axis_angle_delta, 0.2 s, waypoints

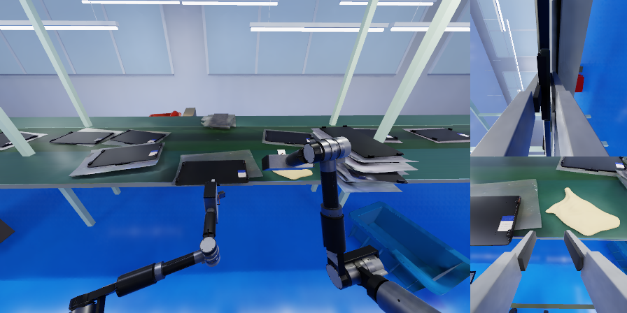R 683 -173 121, 74 4 -67, 5 -100 0, 35. L 704 99 15, 100 6 1, 0 0 -100, 7. Base. Camera 136 -1 510, 85 0 -53, 0 -100 0

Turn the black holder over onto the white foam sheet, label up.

right position: 0.0 0.0 0.0; gripper: 3.4
left position: -0.2 0.2 -0.8; rotation: -0.47 0.71 0.53 0.8; gripper: 0.0
base: 0.0 0.0 0.0
